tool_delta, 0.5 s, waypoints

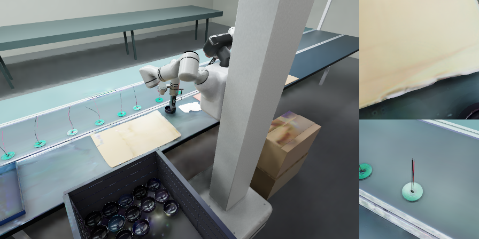R 188 601 1378, -46 87 20, 40 0 91, 13. L -52 761 1084, -11 99 -4, -28 0 96, 2. Camera 790, 0 60 80, 100 0 0

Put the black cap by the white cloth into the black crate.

R500500500500500500501 L507500444500500500498
